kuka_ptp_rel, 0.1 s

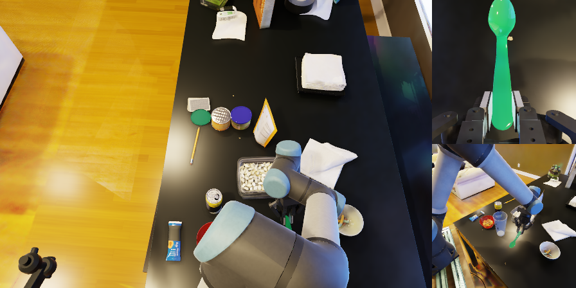R joints -210 -56 103 -109 -112 145, 442 -207 62, -56 -10 -82, -18 98 0, 19. Camera 199 46 1116, 46 0 -89, 0 -100 0

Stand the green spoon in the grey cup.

PTP_REL {A1 -0.05, A2 -0.01, A3 0.01, A4 -0.01, A5 -0.02, A6 -0.04}
GRIP(0.0)
